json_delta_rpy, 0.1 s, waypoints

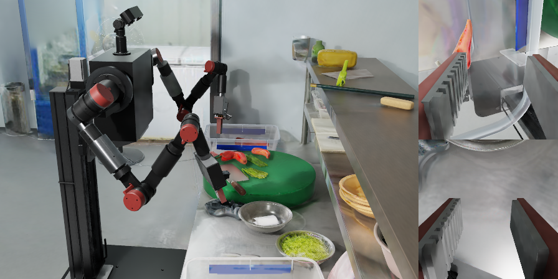R 409 -330 144, 31 14 -94, 42 -91 0, 29. L 343 348 142, -2 -34 -94, -7 -94 34, 33. Camera 527 -1774 875, -10 93 -34, 99 11 0

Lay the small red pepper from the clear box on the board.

{"right": {"position": {"x": 0.9, "y": 0.8, "z": 0.0}, "rotation": {"roll": 0.1, "pitch": 0.0, "yaw": 0.0}, "grip": 0.40}, "left": {"position": {"x": -16.4, "y": 23.6, "z": -42.9}, "rotation": {"roll": -2.0, "pitch": 0.4, "yaw": -0.5}, "grip": 0.45}}
